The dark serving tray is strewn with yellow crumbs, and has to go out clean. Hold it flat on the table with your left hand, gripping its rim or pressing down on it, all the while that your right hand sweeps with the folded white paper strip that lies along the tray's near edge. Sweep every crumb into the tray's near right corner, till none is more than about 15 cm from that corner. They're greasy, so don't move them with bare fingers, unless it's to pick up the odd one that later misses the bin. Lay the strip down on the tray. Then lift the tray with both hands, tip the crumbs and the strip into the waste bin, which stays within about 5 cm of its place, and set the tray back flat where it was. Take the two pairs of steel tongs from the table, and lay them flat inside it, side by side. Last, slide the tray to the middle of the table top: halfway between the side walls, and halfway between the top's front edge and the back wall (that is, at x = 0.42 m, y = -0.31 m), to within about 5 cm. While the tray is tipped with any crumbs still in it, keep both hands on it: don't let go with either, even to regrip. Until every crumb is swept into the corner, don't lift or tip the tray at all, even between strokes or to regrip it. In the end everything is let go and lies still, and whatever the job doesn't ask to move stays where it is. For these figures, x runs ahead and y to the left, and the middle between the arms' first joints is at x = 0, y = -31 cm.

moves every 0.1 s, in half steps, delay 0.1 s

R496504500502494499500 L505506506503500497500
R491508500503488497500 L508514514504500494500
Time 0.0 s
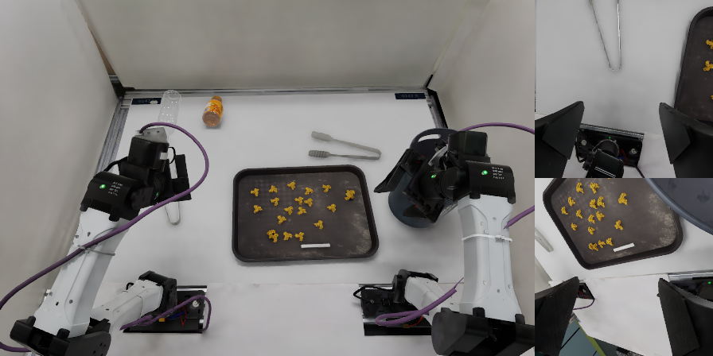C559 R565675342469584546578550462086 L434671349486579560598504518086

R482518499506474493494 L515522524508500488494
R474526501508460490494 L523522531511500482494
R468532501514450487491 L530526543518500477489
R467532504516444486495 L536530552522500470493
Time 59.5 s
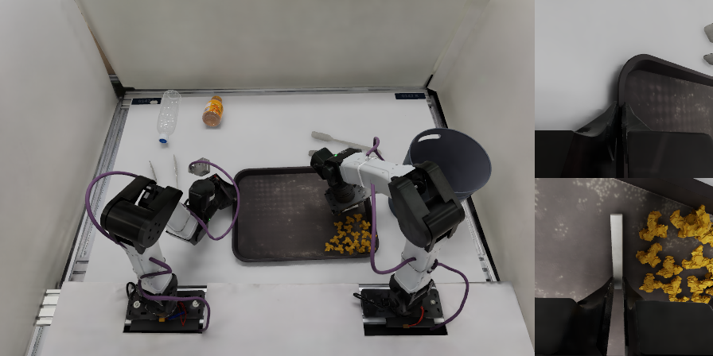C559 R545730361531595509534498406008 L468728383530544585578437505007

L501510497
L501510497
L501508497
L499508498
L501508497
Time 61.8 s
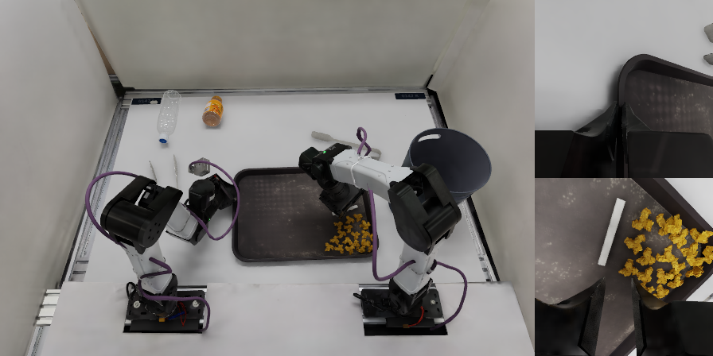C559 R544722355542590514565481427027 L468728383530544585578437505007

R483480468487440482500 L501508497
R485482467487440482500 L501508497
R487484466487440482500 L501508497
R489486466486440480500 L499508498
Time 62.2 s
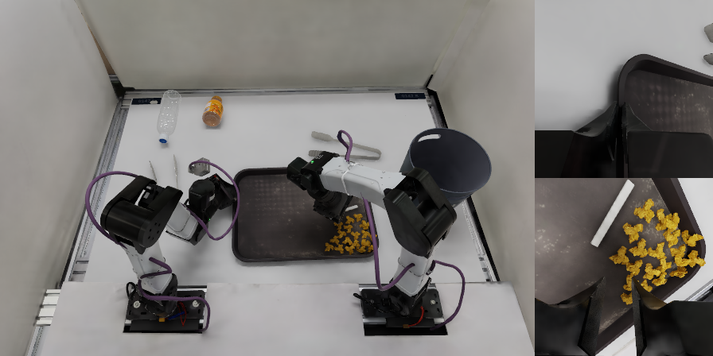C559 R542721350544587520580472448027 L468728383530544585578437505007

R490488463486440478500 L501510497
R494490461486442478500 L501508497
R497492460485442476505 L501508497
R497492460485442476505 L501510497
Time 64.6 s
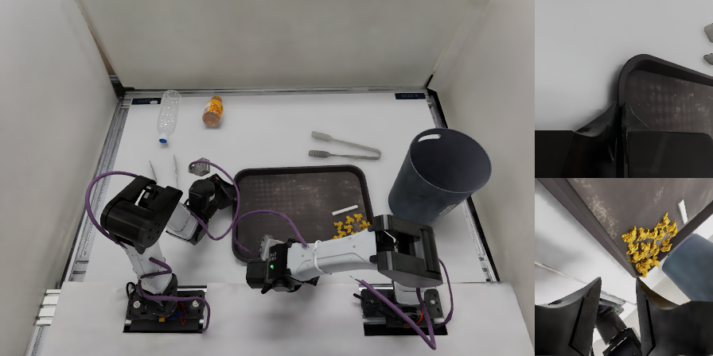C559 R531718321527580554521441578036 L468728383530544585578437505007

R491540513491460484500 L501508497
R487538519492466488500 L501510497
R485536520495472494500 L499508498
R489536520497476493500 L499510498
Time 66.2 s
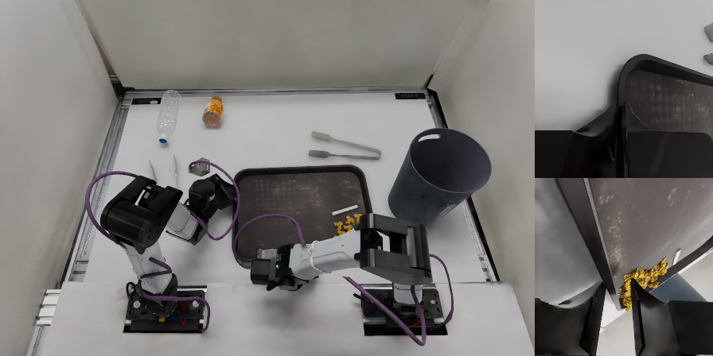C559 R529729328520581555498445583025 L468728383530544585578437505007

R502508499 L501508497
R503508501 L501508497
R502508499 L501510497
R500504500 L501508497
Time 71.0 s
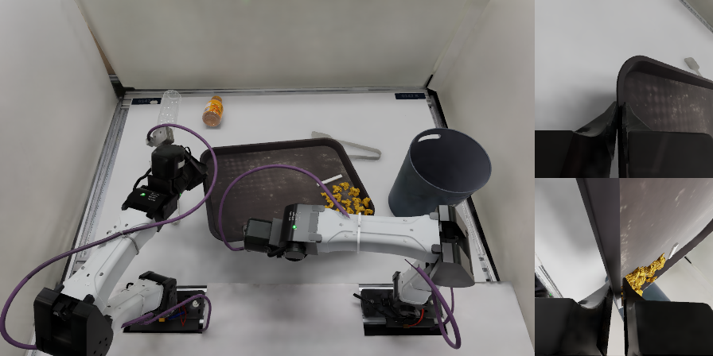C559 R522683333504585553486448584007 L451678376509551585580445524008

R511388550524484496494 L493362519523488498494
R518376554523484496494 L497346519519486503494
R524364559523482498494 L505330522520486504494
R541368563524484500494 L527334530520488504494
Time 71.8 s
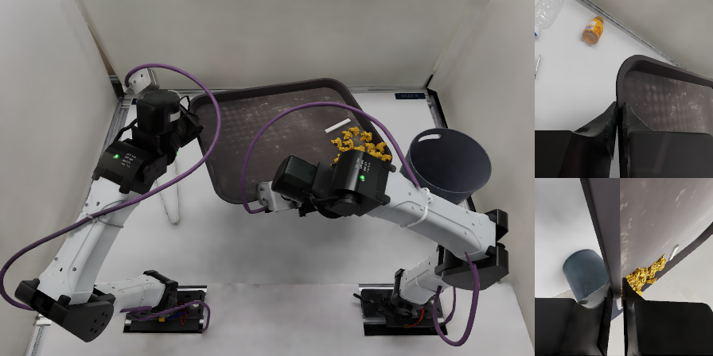C559 R531651345490578561480438576007 L456637378498541591581448525009

R532454536518496501494 L532432527515490504493
R532462536518496501494 L535436528516492506493
R536470536519496503494 L541436528519490509493
R546468539520496506494 L553424531521490512493
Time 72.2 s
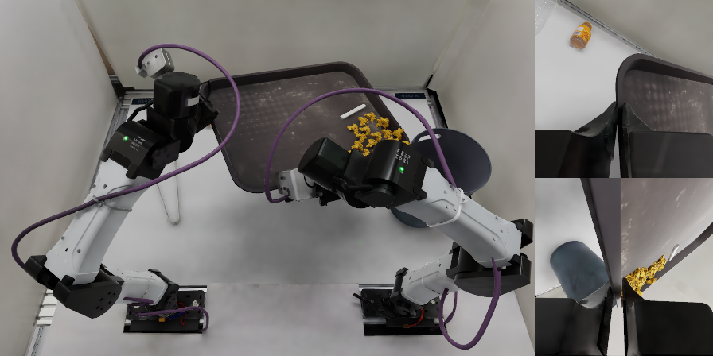C559 R538646348488576564480435574007 L464629380498540592583449524009

R535474535520498504494 L542436529520492511493
R533482535520498506494 L544442529520492511493
R526490539521498508494 L541444528522490514493
R531494545523498512494 L551434530523488518492
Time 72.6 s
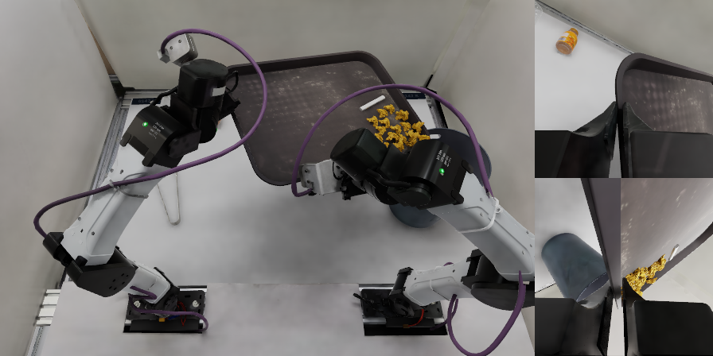C559 R548644350486573567484431571007 L475622382499535594585451520009

R524490539521498508494 L537442529524488513492
R521490541526498508494 L536438527526488514493
R514494546527496512494 L531432521530486517493
R515496553532496516494 L541420523534486522492
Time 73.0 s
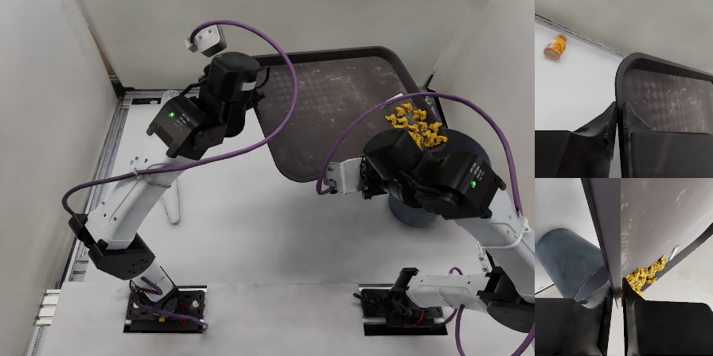C559 R558644351485568572489427567007 L486618383500530595588455514009

R509490549528496514494 L528430523530486517492
R506488548533496514494 L528424518534486517492
R498490554535496515494 L526416510537486518492
R497492561539496519494 L533406509541484523492
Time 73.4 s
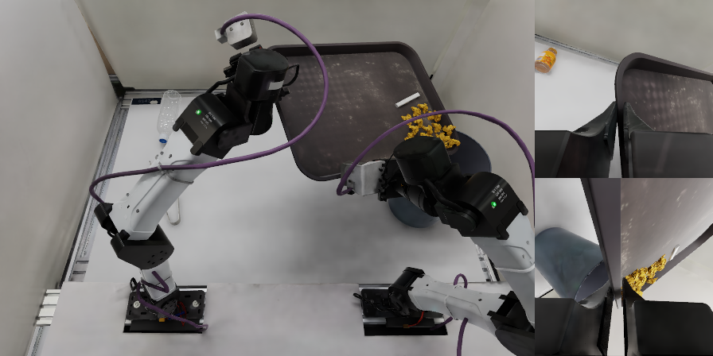C559 R566647352483561577496421562007 L497613384502522598591460507009

R492484556535494515494 L518416511536484517492
R493482558538496516494 L521414508538484516492
R489482562543494518494 L521410504540484517492
R487484567546494519494 L525408502543484518492
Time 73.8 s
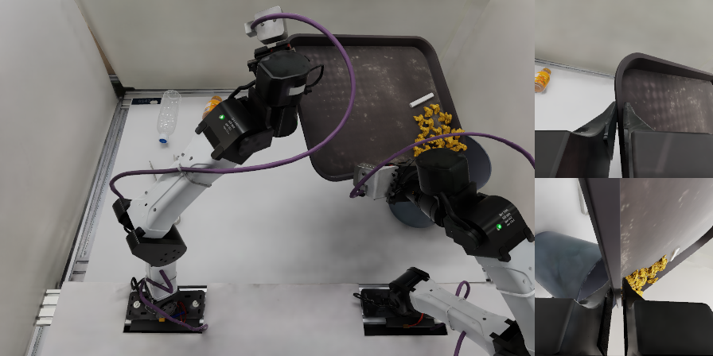C559 R571650353482552583505416554007 L507606383505510599595468499010

R491480568548498520494 L534406498546486519492
R494474569553500520494 L539402494547488516492
R488470571551498516494 L528410494543488513492
R489470568554500517494 L531412486545492513492
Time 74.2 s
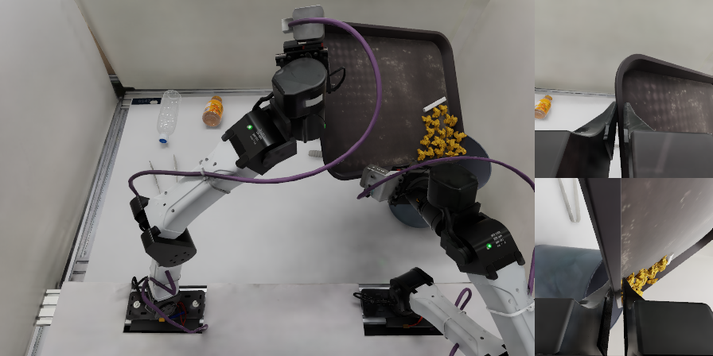C559 R575654355482538591516410541007 L518599382506494600598481493009

R488464567558502518494 L535406475549498511493
R482456563555498515494 L521408473544500504493
R484456558558502516494 L526406464548506505493
R487452554562506516494 L534404454551512506493
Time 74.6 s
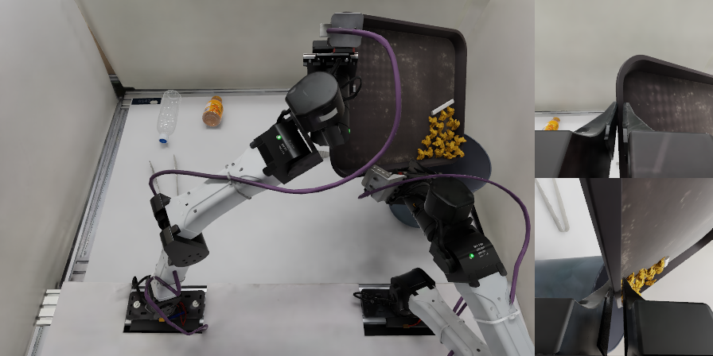C559 R576658358483525595526408528007 L525595379507482598599492491008

R487448550559504513494 L528412459546512504493
R494450545559510515494 L537414450551516506493
R498446538560514517494 L546410437554520508494
R495442533559510515494 L537416442551520506494
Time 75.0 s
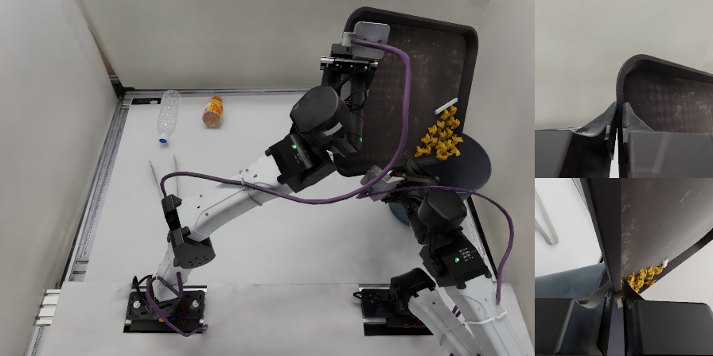C559 R576659362487509599534407513007 L531590375513471595599501487008

R499442527558512518494 L546418431552522509494
R499442522561512519494 L552422420555522510494
R497444519558510518494 L551426422553522511494
R499444512559512519494 L555432412554522513494
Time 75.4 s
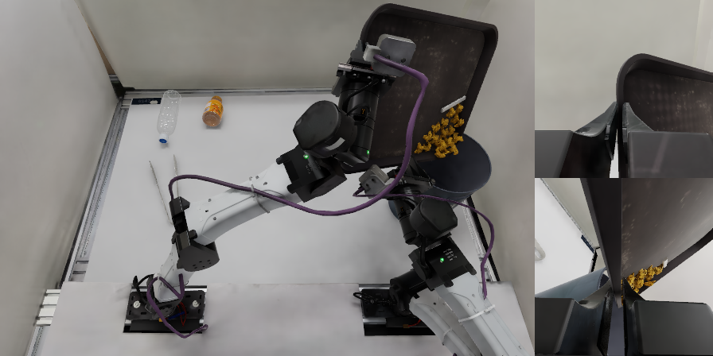C559 R576660364493492599542409496007 L538586369521460589598511482008

R499444507559510519494 L559434403555522515494
R498446505557508518494 L554440406552520514494
R502444499557508518494 L558448399552520514494
R504442494554508517494 L553452399551518512494
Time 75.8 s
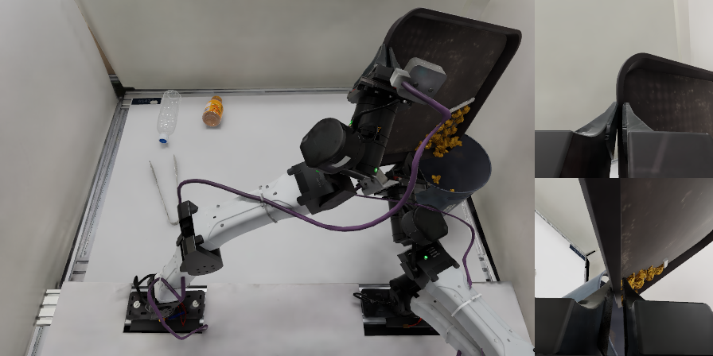C559 R577659366500478598548415481007 L545582361531450581595523477008

R501444488553506516494 L548456402549516511494
R501446487545502513494 L537462417540514506494
R502450484542500510494 L533468426537512503494
R499454483539498509494 L526472436533510500494
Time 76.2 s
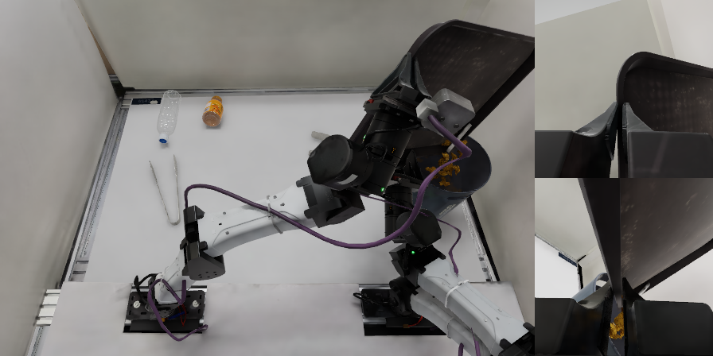C559 R578658367508468594551420469007 L551580352540444572591533475008

R493458484538496507494 L521474440530508499494
R491458484536494508494 L517476444530506498494
R488458483536492506494 L513478450527504497494
R488460483535490504494 L509478452526504495494
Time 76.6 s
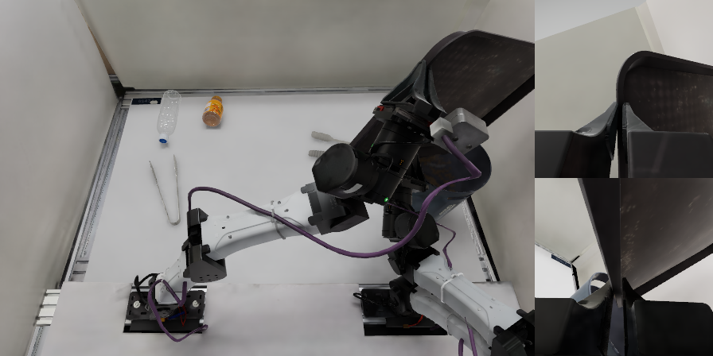C559 R579657366512463592552423463007 L554579347544441568589538475008

R486462484535488504494 L509478452524504494494
R484462483533488505494 L508480455524504494494
R484462483532486503494 L505480458521504493494
R482462484529486502494 L501478464520504491494
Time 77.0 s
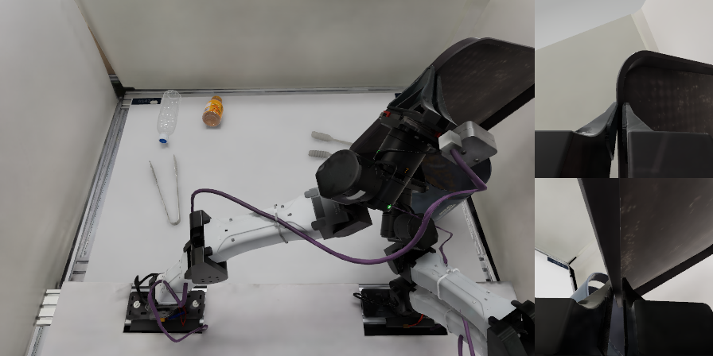C559 R580657366515461591553426459007 L557579345547440565588542476008

R482462484529486500494 L497478469517504490494
R480464485529484500494 L495480474517502488494
R480464485527484501494 L493480475515502489494
R482462484526484499494 L491478475514502487494
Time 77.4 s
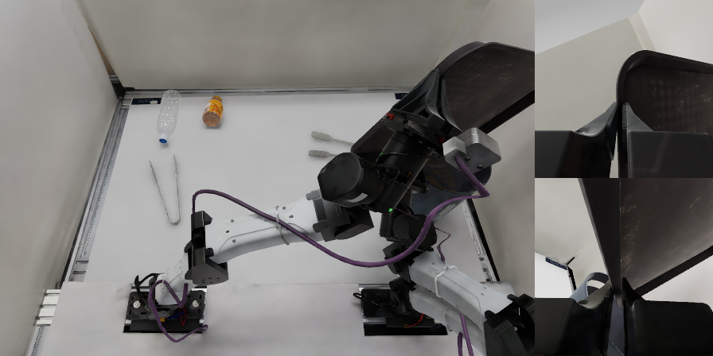C559 R580657366516459590553427457007 L558580343548439564587543476008

R480458485526484499494 L487474477514502487494
R481458487523486498494 L484474483513502485494
R480458489521486497494 L482474489510502484494
R483462488519488498494 L480476496508502483494
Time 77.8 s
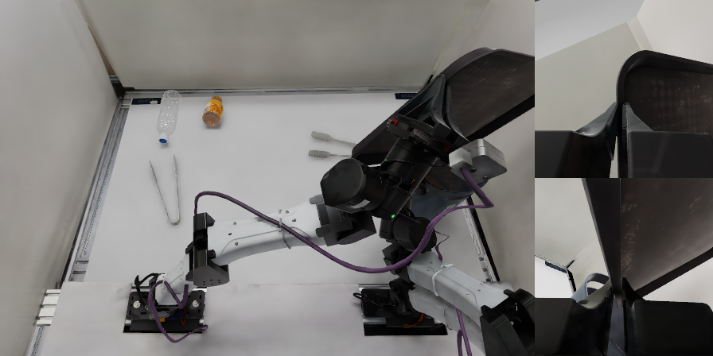C559 R580656365516456588554429455007 L559579341548437561587544477008

R487468491517488499494 L481480497505502487494
R490474492513490501494 L485486500502502490494
R493482494510492502494 L491494504499502492494
R492486497506494504494 L493496503495504494494
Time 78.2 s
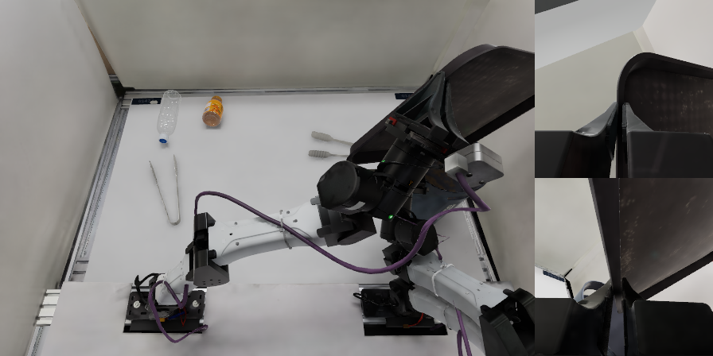C559 R579654365511452587554430454007 L557577340546433558588542480008

R497488497506496504494 L495498502496504495494
R498490496504498505494 L498500501494504496494
R501490497504498505494 L499500503494504496494
R501492497 L499500503495504498494
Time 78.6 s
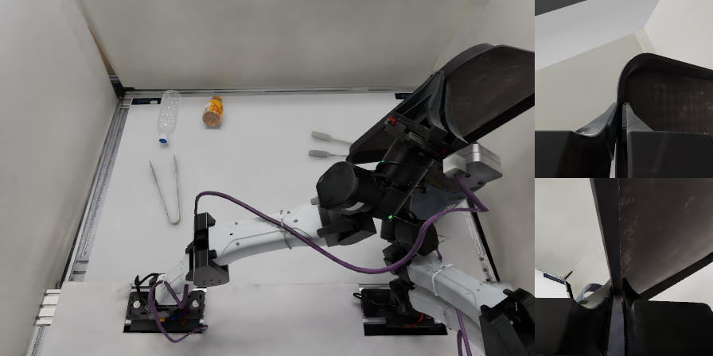C559 R578653365511451587554430454007 L557577339545432558589541480008

R501492497 L497500503495502498494
R501492497 L499502503
R501492497 L499502503
R501492497 L497502503
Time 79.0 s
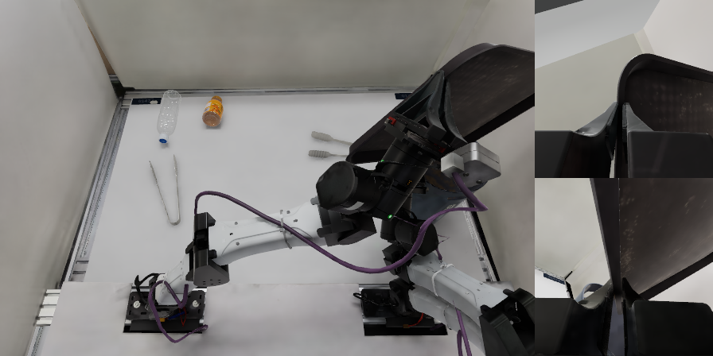C559 R578653365511451587554430454007 L557577340545432558589540478008

R498492501497498499494 L487500524490498498494
R496494502491496495494 L476500539484496494494
R494496505480494489494 L460502562475494487494
R490498511474492486494 L447504581468492484494
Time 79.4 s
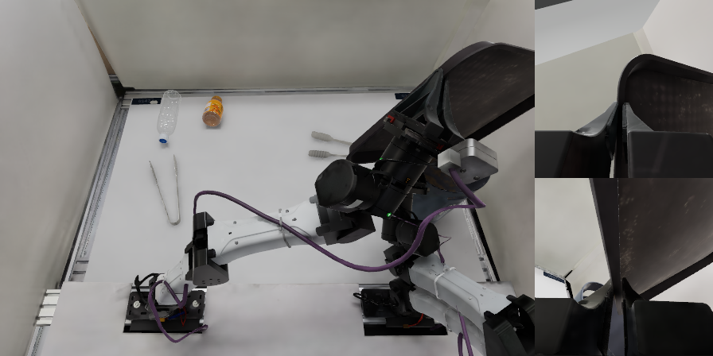C559 R579654364509453588553428456007 L556577342544433560590537475008

R485496516474492486494 L448504578469490485494
R484494518471490485494 L440508582466488483494
R486494517468490484494 L439514580466488483494
R492492512468494484494 L445514569467490484494
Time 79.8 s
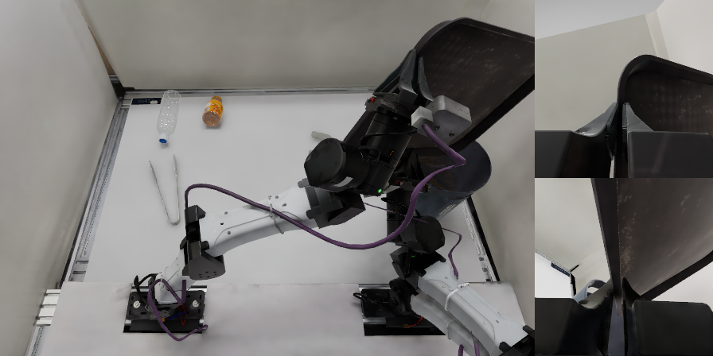C559 R576655365500465594549418469007 L548577354536439570593525475008

R497490508468494482494 L443518568465490481494
R500490504465494481494 L441524568462488480494
R505492502468498482494 L448526561466490483494
R508488499467498480494 L447530557463488482494
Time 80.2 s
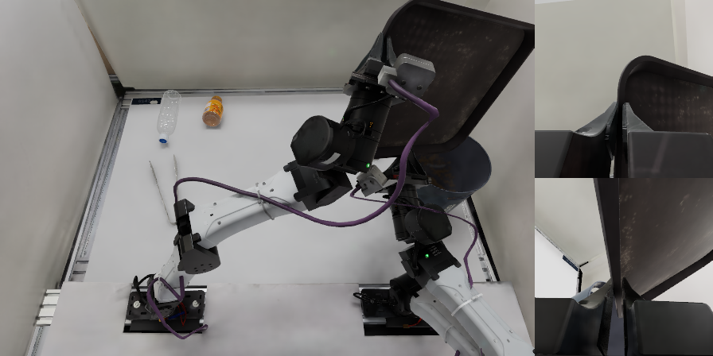C559 R574654366490480597542410486007 L538579366525447581597511478008

R509486496466498478494 L442534557461488481494
R514484496471500480494 L452530544467490484494
R514480492470500478494 L449534543466490483494
R514478492469500475494 L445540543463488482494
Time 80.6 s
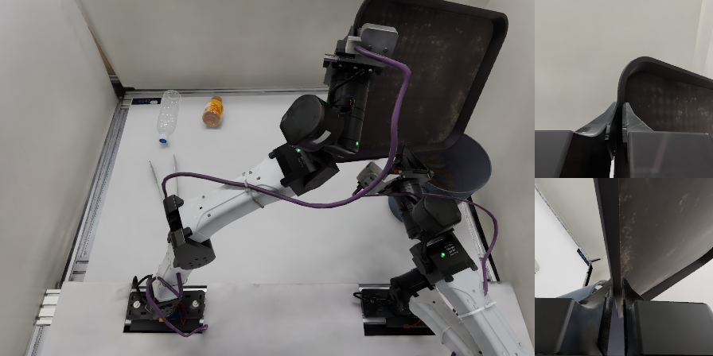C559 R572654365480497598535406504007 L530582374515459590599498483008

R517480494474504477494 L456536533469490485494
R516478493472506473494 L449544532465488485494
R517478490473506468494 L446552531462488484494
R521478493477508469494 L456546524467490486494
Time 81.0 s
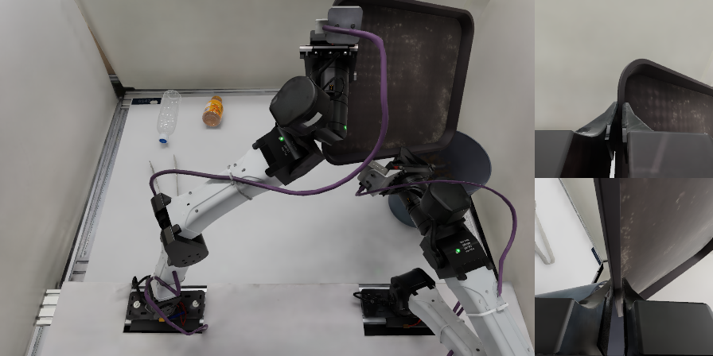C559 R570652363473514595529407522007 L521587380505472596598486490007

R520472491478508466494 L447550519467490486494
R514476492476508462494 L441556516465490485494
R514476492480508461494 L448554510467494486494
R509472491481508458494 L441558509467494486494
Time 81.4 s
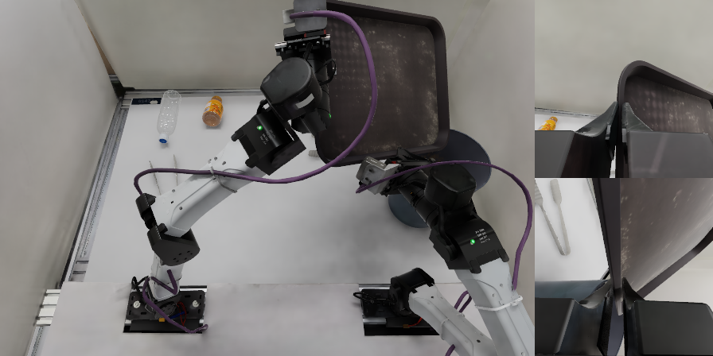C559 R566650361468531590520410538007 L510592384497486599597475499007

R507474492482508455494 L440564507467494484494
R509470491481510454494 L440562507468496484494
R504472494483510453494 L436566505468496484494
R500474496483510453494 L436570505468498484494
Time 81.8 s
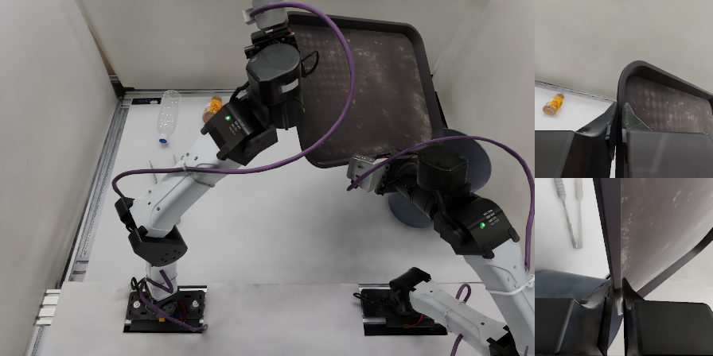C559 R561647359467546583509414551007 L498599386491501600594466509007

R499476492483510453494 L439574506468500484494
R512482497490512458494 L464564503475502487494
R511486495492512458494 L467566500475504489494
R507488492494512457494 L466568498477506488494
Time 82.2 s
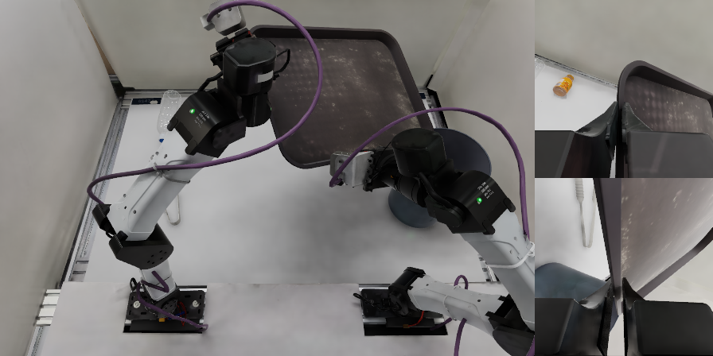C559 R554645357467557575499420560007 L486605386488513598590459517007

R496482491493512455494 L453572499476506487494
R500482500499512459494 L462556498482504490494
R496484500502512460494 L463550495483506492494
R498486496503514459494 L467554495484506490494
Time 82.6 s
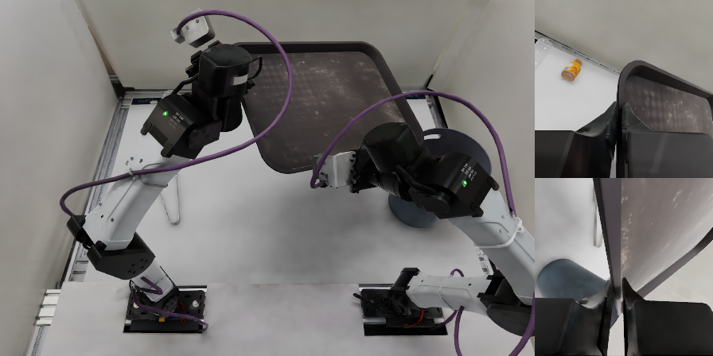C559 R546645354470567568492427568007 L475612384487523596587455522007

R491486495503514457494 L460562498483508488494
R499486503508514459494 L471550498487506491494
R497494503511514460494 L473550499490508492494
R501498502512514459494 L478554501491510491494
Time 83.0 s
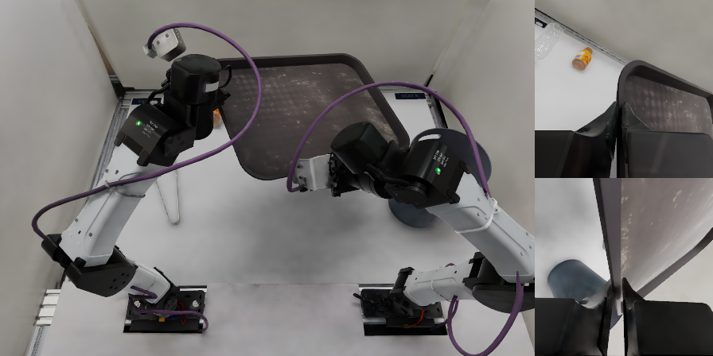C559 R537645350472573562486433573007 L464620382487531594584452527007

R496504502513516457494 L475566503492510488494
R504496509518514461494 L485546505496510491494
R508500512522516462494 L491544509500512491494
R512506512524518461494 L498548514502514490494
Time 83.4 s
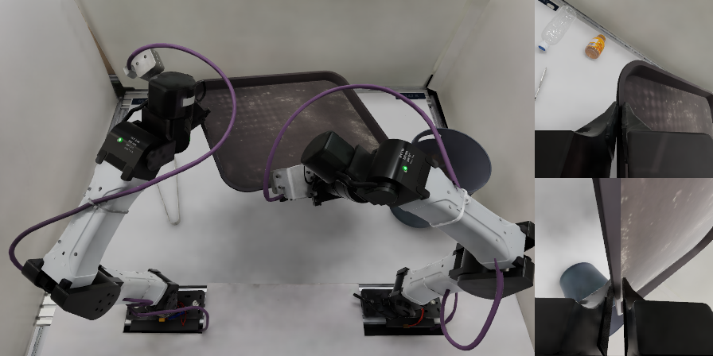C559 R529650346475579556483439578007 L455630378488538592581450531007

R506516508523518459494 L493564514500516489494
R511506515527516462494 L498546516503514492494
R516512515528518461494 L506544517506514493494
R520520515531518462494 L513550523507518492494
